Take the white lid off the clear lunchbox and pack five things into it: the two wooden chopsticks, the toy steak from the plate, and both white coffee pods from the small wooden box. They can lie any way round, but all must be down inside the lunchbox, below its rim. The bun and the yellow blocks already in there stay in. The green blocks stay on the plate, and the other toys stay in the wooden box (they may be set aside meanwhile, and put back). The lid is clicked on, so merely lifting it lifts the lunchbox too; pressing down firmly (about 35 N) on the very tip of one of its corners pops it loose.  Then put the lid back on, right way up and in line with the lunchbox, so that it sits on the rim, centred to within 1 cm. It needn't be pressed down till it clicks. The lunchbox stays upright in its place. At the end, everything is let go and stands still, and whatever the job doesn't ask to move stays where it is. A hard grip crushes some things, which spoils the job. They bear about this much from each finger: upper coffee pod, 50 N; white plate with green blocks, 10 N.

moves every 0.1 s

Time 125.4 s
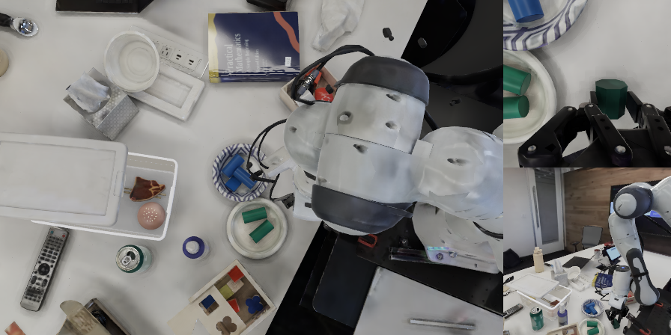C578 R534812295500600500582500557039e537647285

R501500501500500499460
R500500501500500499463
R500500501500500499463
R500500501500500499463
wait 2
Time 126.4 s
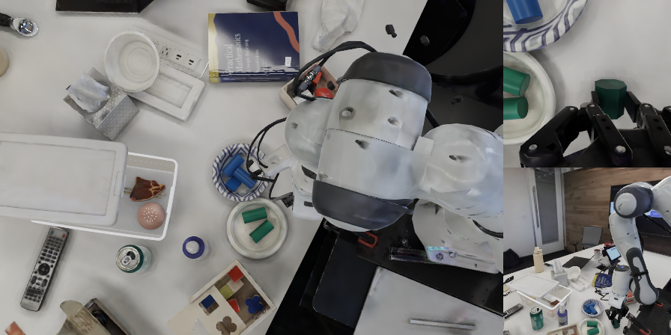C578 R534812296501600500582500557037e537647286

hold
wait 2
R500486499
R501472499
R497451495
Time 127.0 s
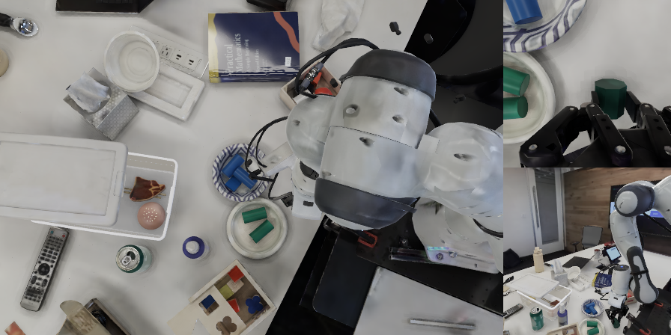C578 R534810296502600500582498557037e539644287

R494433491
R487435480
R481444470
R479457464
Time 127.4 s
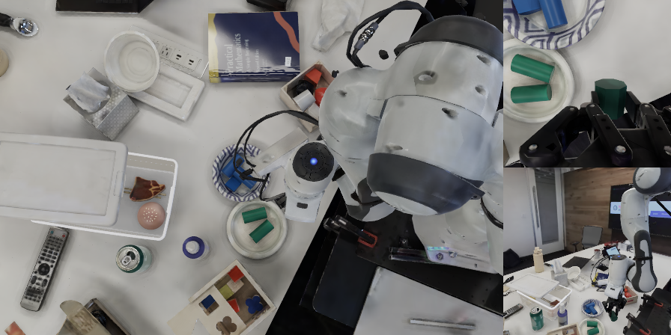C578 R528796292502600500582498557037e552629289

R477472459
R476484457
R474491458
R472496460
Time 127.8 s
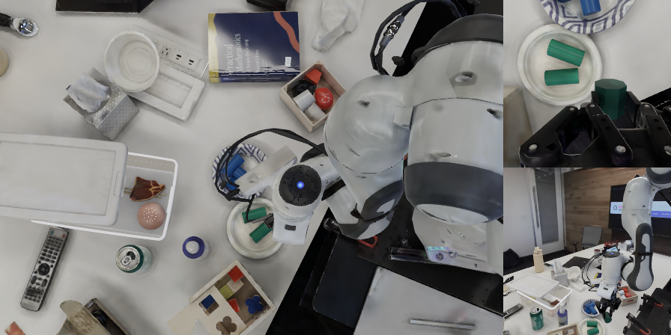C578 R521791281501600500581499558037e557624286

R473498464
R476499468
R480500472
R484502475
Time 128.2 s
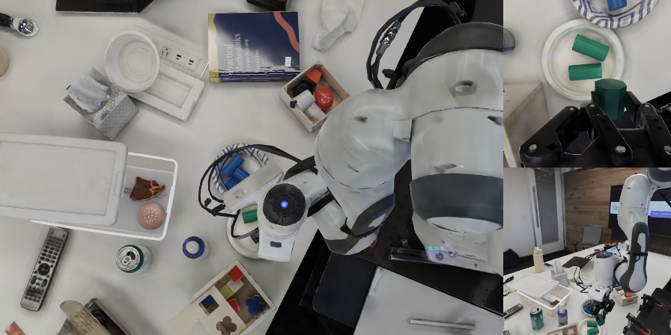C578 R514789274501600501582499558037e557624284

R489503480
R493507482
R495511484
R495513484
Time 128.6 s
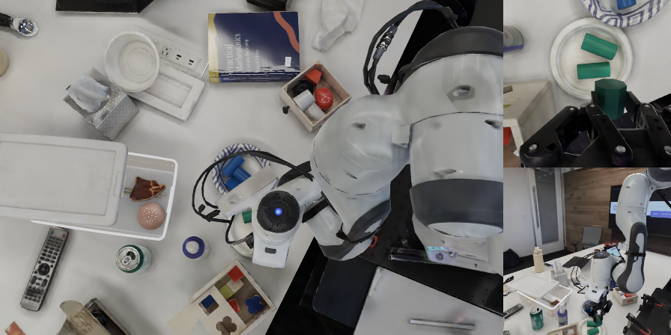C578 R512789271501600501582499558037e556624283

R495514484
R494514485
R494515486
R495513488
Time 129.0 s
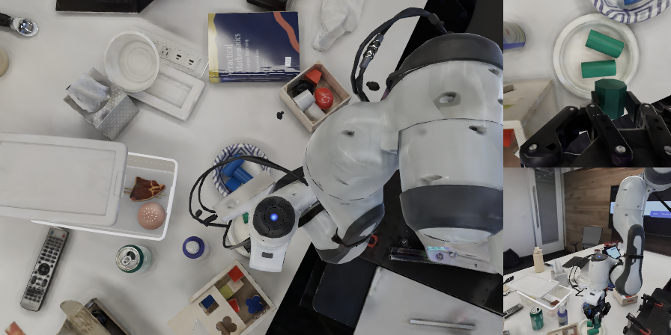C578 R511792269501600501582498558037e554626282

R496511489
R497508490
R498507491
R499506492
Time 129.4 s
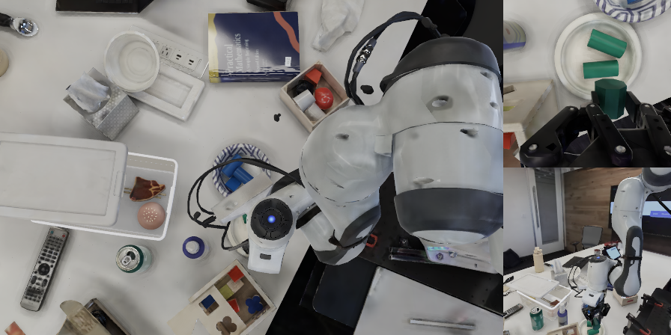C578 R511793269502600501582498558037e552627282

R499505492
R499505491
R498504493
R499502497
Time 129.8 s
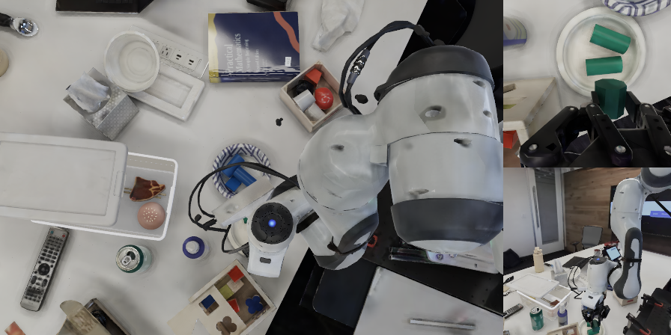C578 R511794266501600500582499557037e551628280

hold
hold
hold
hold
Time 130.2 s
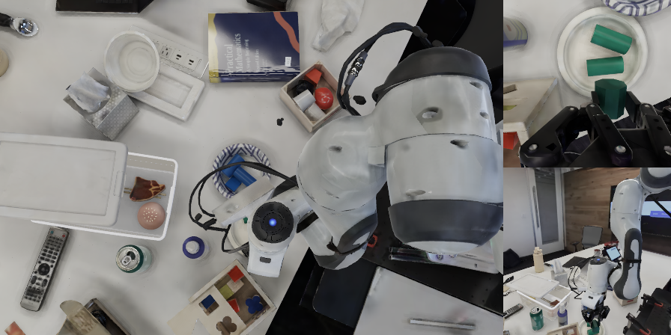C578 R510794266501600500583500556037e551628280

hold
hold
R499499501500504500490
R497499501500509500490
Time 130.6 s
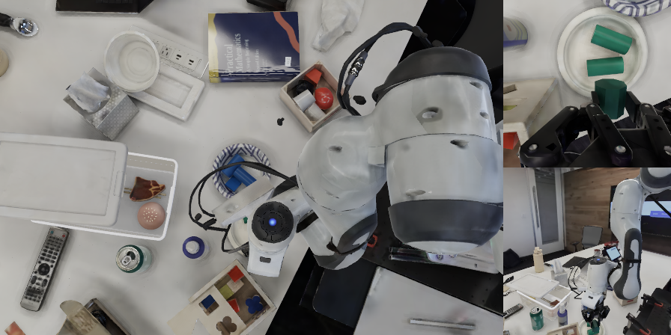C578 R510794267501600500583500556037e551628280

R495499501500516500490
R493499500500521500490
R492499499500525500490
R491500498500527500490
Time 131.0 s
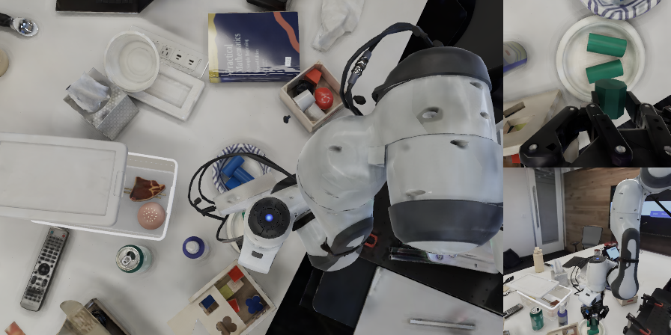C578 R508794268500600500592500539037e551628280

R491500496500529500490
R491501495500529500490
R491501494500529500490
R491502495500529499490
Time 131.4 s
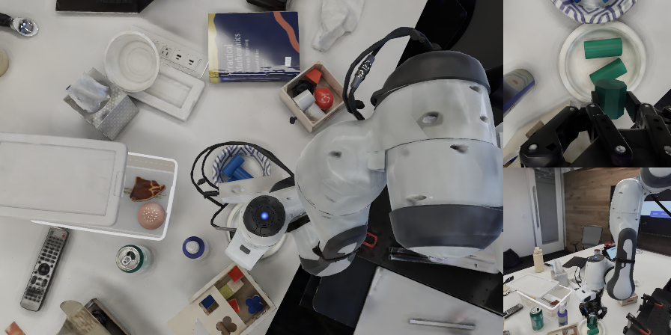C578 R505794269500600500599500512037e551629278

R491502496500529499490
R491503496501529499490
R492503496501529499490
R492503496501529498490
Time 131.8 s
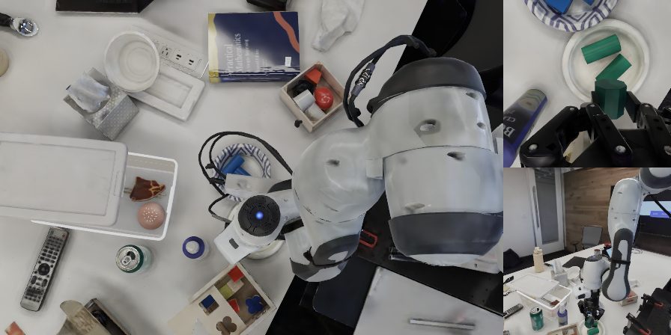C578 R503794269499600499599501484037e550629277

R492503497501529498490
R492503499500529498490
R492504499501529498490
R493504499501529498490
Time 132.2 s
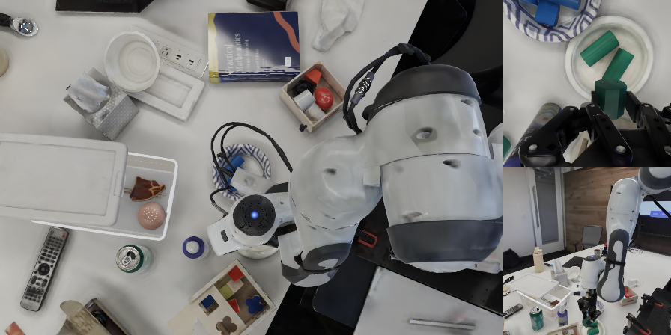C578 R500794269498600499591501458037e549630275

R493505498501529497490
R493506497500529497490
R493507498500529497490
R493508498500529497490
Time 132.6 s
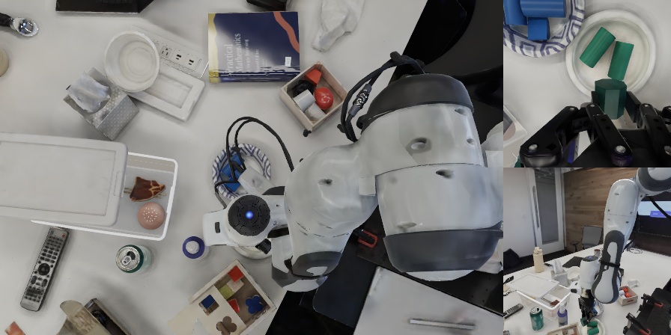C578 R497795269498600499576501434037e548631273

R493510498500529497490
R493512497500529497490
R494519497500528496490
R495524497500526496490
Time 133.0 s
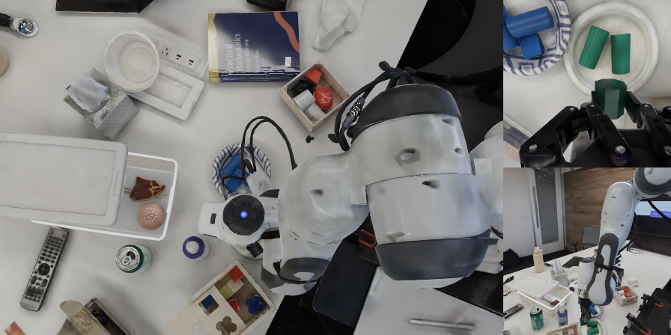C578 R494797270498600499555501417037e546634271

R496524497500520497490
R498524497500513497490
R498522496501508498490
R498519496501505498490
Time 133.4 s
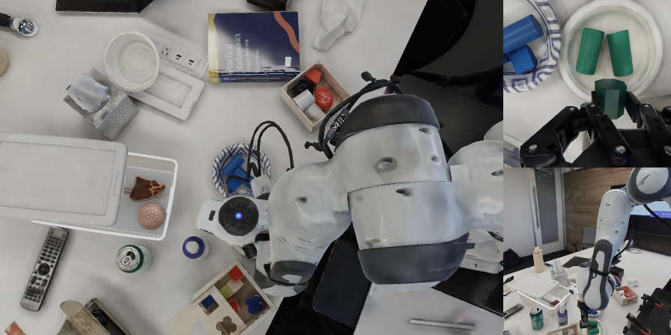C578 R494803270500600500545500411037e542638270

R498517496501504499490
R498515496500503499490
R499514496
R499513496
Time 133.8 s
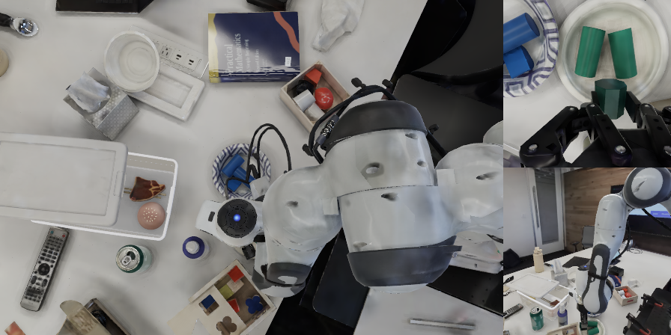C578 R494807270500600500544500410037e540642270

R499512496
R499509496
R500507496
R500504496500502500514
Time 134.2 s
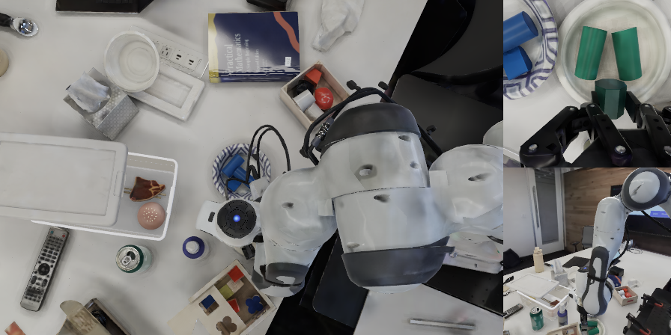C578 R494809270500600500544500410037e538643269

R500504496500502500513
R500504496500502500513
R501504495500502499507
R501503495
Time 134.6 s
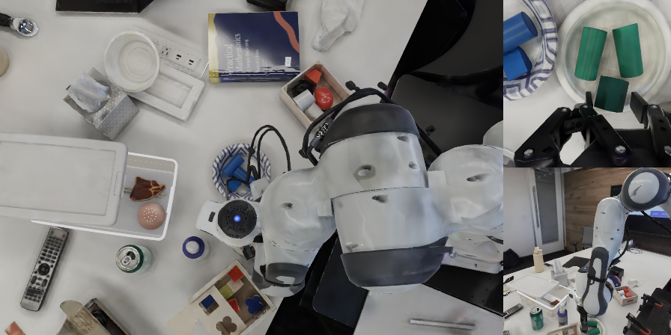C578 R494809270500600500543500410050e538644269

R500502495
R500501497
hold
hold
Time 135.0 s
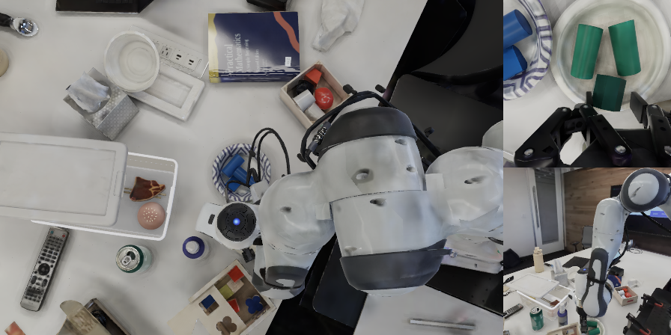C578 R493810269500600500542500409050e538644269

hold
hold
hold
hold
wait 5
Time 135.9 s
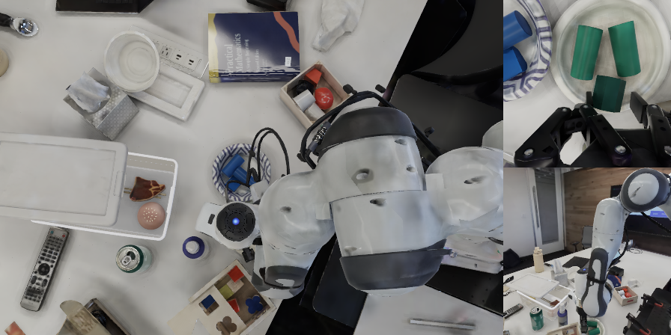C578 R494810269501600500542500409050e538643269

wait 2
R500485500
R500470500
R504451507500500500506
R510436514500499500506
R520444526500498500505
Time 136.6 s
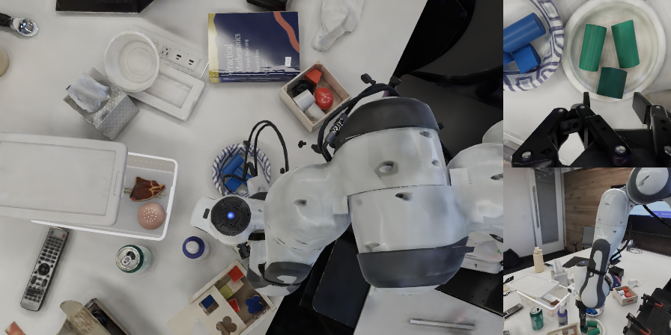C578 R492800272501600500541500409056e543637270

R528458534500497500500
R533474540500496500500
R535487544500496500500
R532493545500495500500
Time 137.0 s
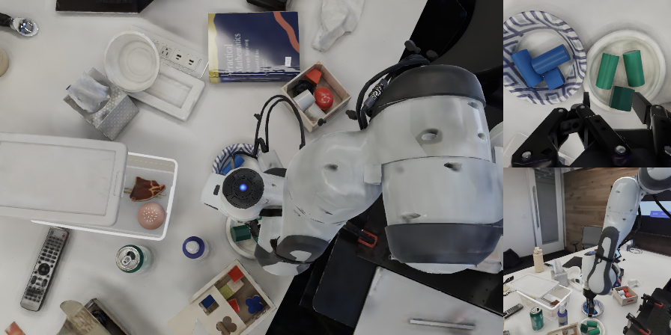C578 R499793283502600500542499409056e550629276

R529495545500495501500
R519495530500496503500
R517495528500496503500
R517495528500495504500
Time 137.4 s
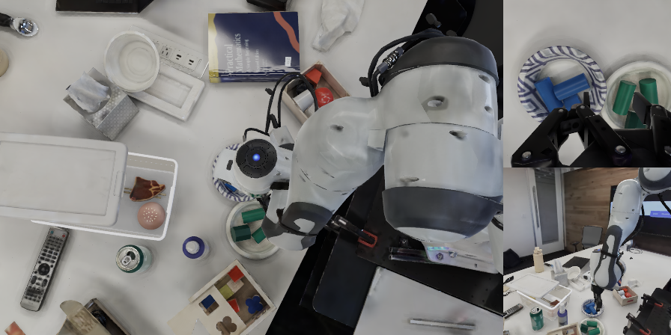C578 R506793295504600500544499410056e551628283

R519495533500495504500
R515495526500496504500
R516494529500496503500
R516494530500495503500
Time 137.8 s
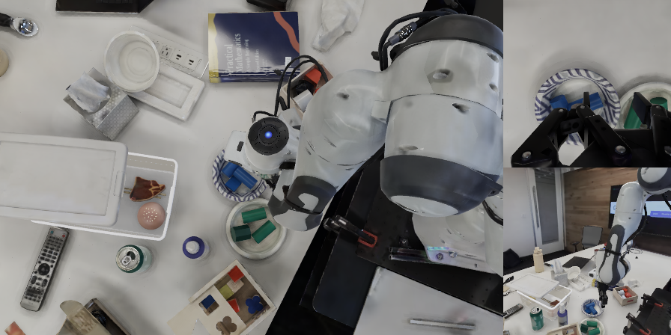C578 R511794306504600500546498411056e553628290

R518494534500495504500
R514494526500496504500
R515495528500496504500
R516495529500496504500
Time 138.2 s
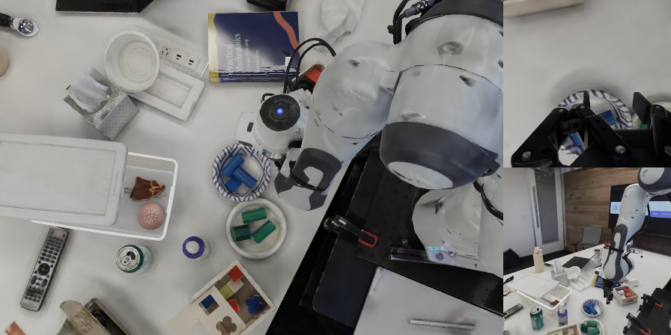C578 R516794316504600500547498412056e555628297

R518495534500495504500
R513495526500496504500
R514496528500496504500
R514496529501495503500
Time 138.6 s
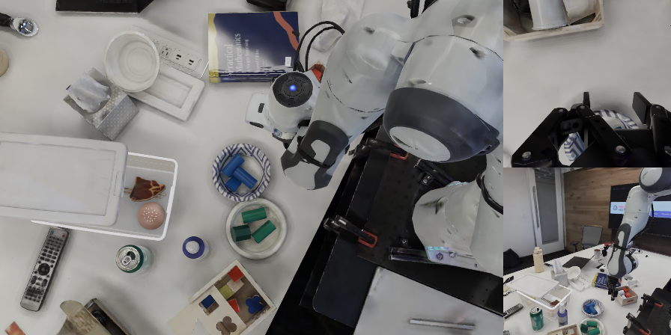C578 R522794326503600499549497413056e558628303

R515497534501495503500
R510496526501496503500
R511497531501496503500
R512498534501496503500
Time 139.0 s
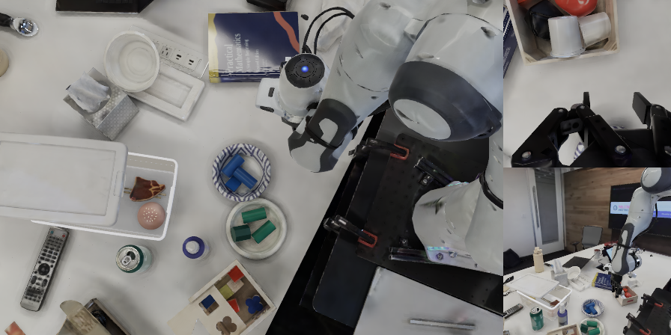C578 R527794335503600499550498414056e562628309

R514499539501495503500
R510499530501496503500
R510500529500496502500
R507502524500496502500
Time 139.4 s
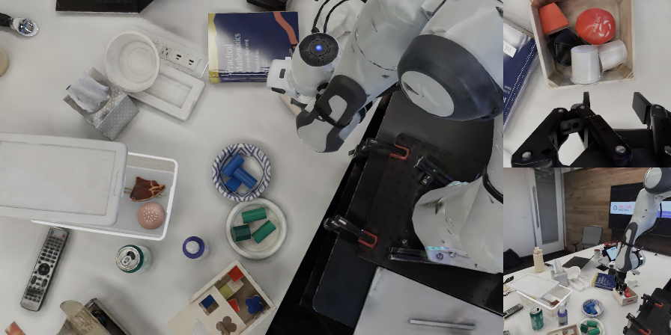C578 R532794345502600500552499414056e566628314

R506502522500496502500
R505503520500496502500
R503504517499496501500
R502504514499496501500
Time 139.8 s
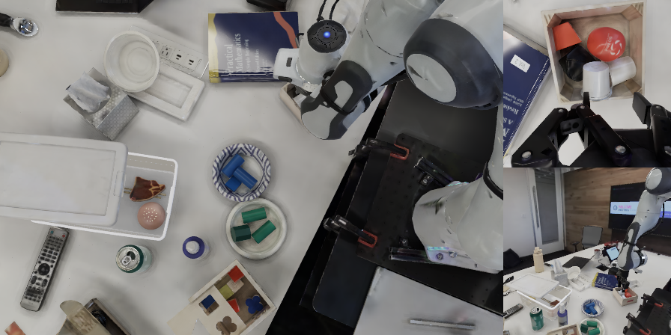C578 R535794351501600500553499415056e569629317

R500503511499497501500
R499503509499497501500
R499503508500497501500
R499503508500497501500
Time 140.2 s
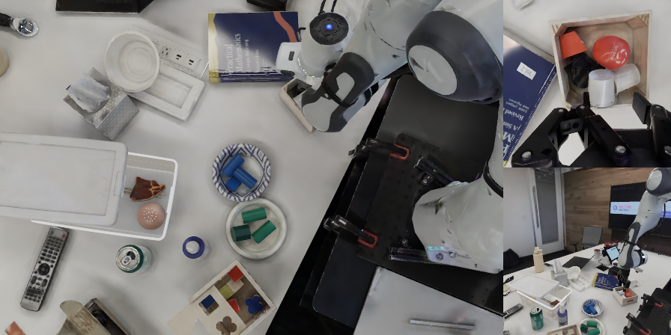C578 R536794354502600500554499416056e570629319

R499503508500497501500
R499503507500497501500
R498503505500497501500
R497503503
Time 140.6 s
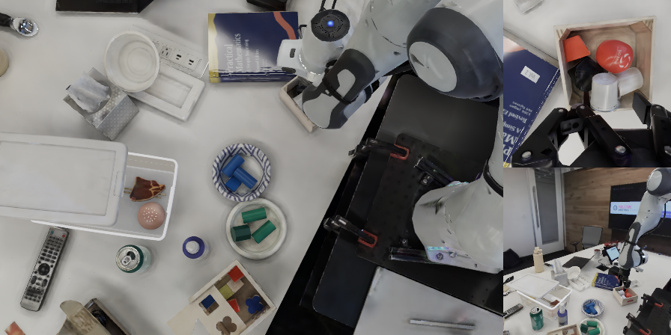C578 R537794356502600500554499416056e570630319

R497503501
R497503500
R497502500
R497502501
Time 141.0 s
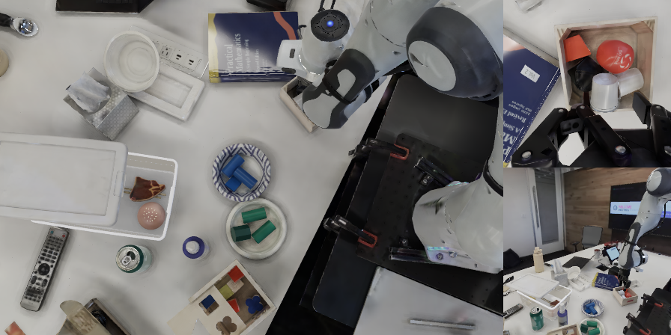C578 R536794356502600500555499417056e570630320

R497502501
R498501501
hold
hold
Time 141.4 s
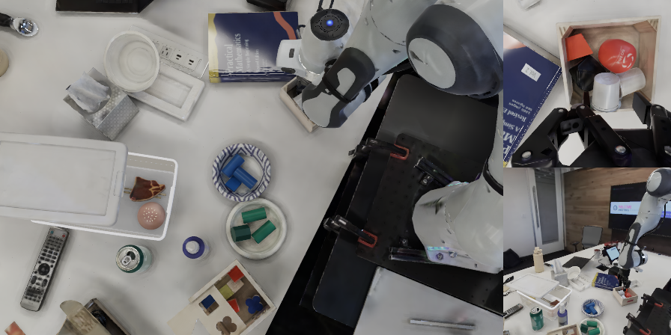C578 R536795356501600500556499417056e570631321

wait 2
R502508502
R505515503500499501500
R506518504
R505520504
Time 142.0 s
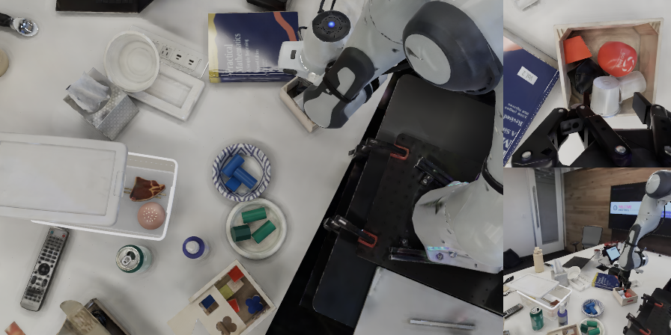C578 R537797357501600499557499418056e570632322

R502519503
R499517502
R498513502
R498511502
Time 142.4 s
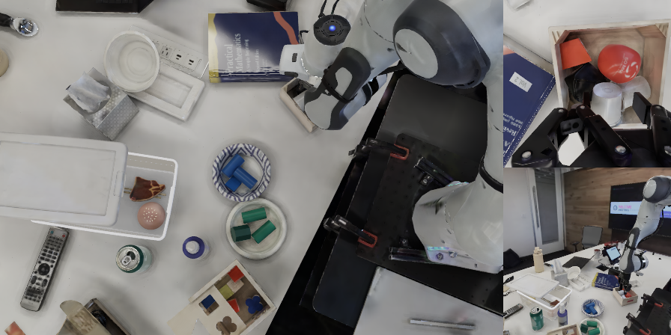C578 R538802357501600499557499418056e569636325

R498510502
R499510502
R499511502
R499509502
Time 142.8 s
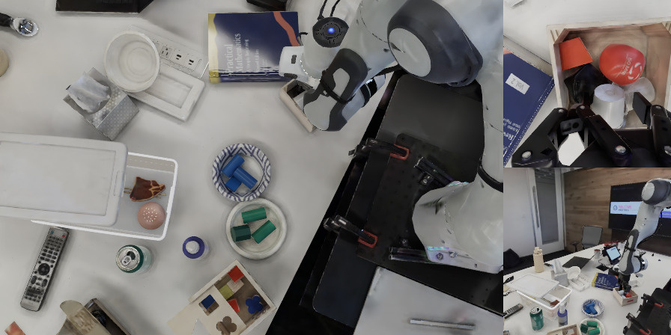C578 R538805357500600499557499418056e568638327

R499507502
R500504502
R500503502
R500503502
R500503502
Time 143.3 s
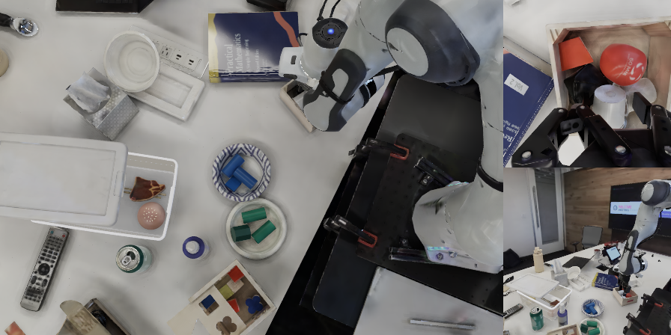C578 R537805357500600499557499418056e567639327

R500503502
R500503502
R501503501
R501502501
R501502501
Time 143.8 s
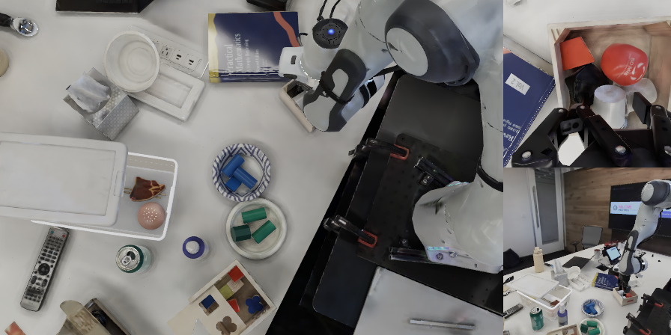C578 R537805357500600499557499418056e567639327

R501502501501500500460
R501502501501500500460
R501503501501500500460
R503504498500500499460
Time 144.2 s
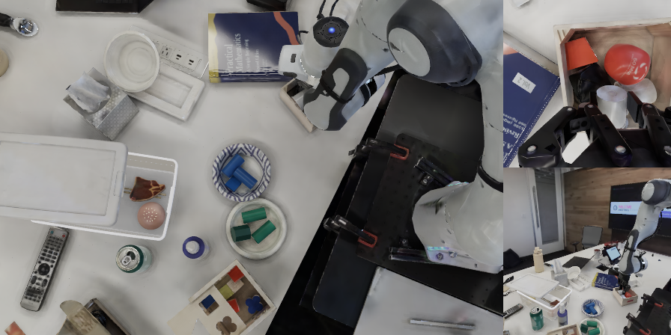C578 R537804358499600500557501418041e568638327

R503505497499500499460
R503505496499500499460
R503505496499500499460
R503505496
R503505496
R503505496
R503505496
R503505496
R503505496
R503505496
R503505496
R503505496
R503505496
R503505496
R503505496
R505496497
R506486498
R508477498
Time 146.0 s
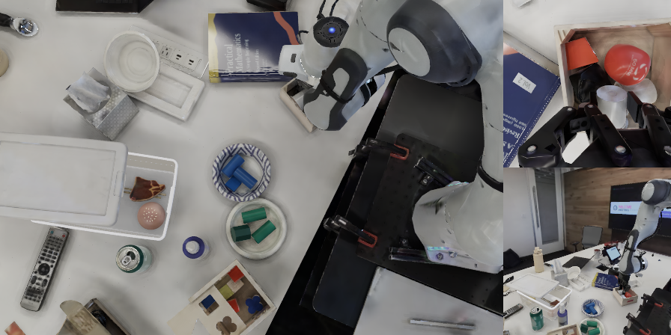C578 R537804358499600500557501418041e568638327

R509468499
R510459498
R512453495
R507442490498501498490
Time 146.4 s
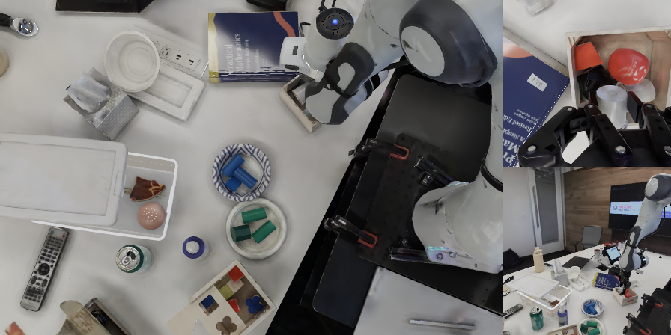C578 R537797361499600501557502418041e571633324

R503434485498502498490
R491443476498504499490
R481454467498507499490
R473467460498510499490
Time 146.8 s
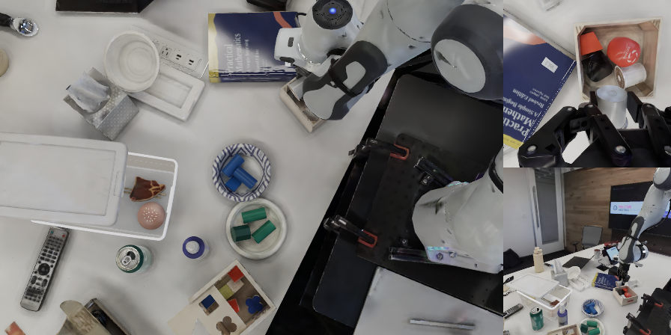C578 R532785358498600502556503417041e575625316

R480479465497509499490
R477484465497510499490
R476486466497511499490
R472486465498512499490
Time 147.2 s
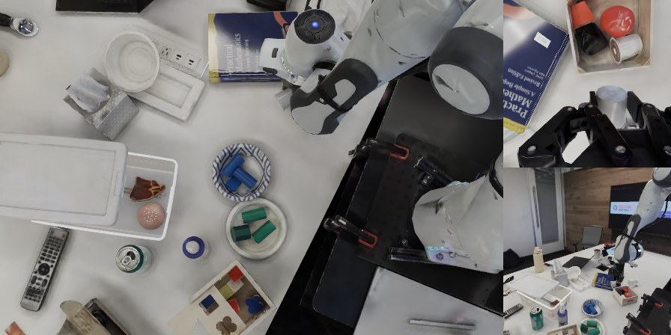C578 R523783350497600501550503413041e572623311

R477486471498510499490
R474485472498510499490
R473485473498511499490
R469485471498512498490
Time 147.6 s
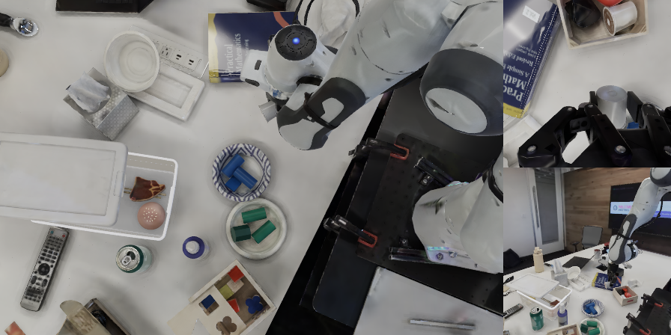C578 R514782342496600501544503410041e569623307

R476486476498510498490
R474486475498511498490
R473487475498511498490
R469488472498512498490
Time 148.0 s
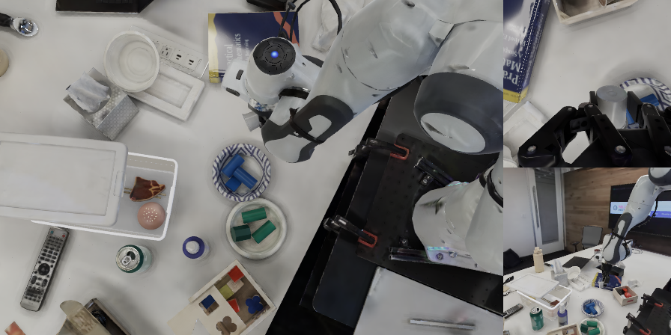C578 R504780335496600502537503407041e565623303

R475490477498510498490
R473491475498511499490
R472492475498512499490
R468493473497512498490
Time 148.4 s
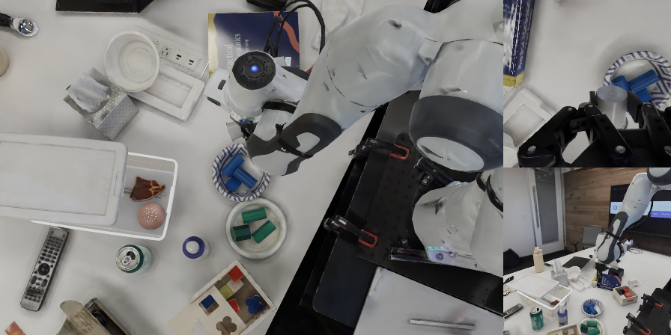C578 R495778329495600502530503405041e562624299

R475494477497510498490
R473494476497510498490
R471494475498511498490
R467494472498512498490
